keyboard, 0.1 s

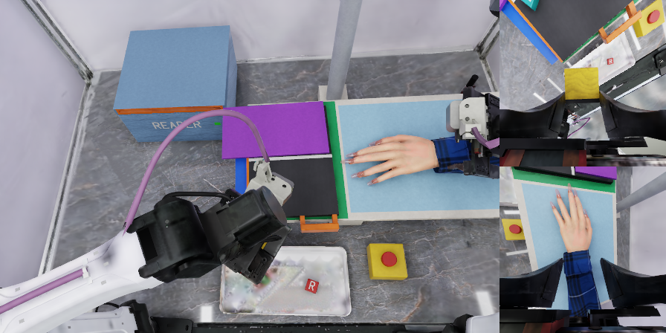R 313 612 330, -64 71 30, 9 -32 95, 80. L -66 631 152, 25 90 35, 81 0 -59, 67. Camera 835, -9 89 44, 100 10 0

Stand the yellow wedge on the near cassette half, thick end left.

L> d1 r1 w10 e4 x10
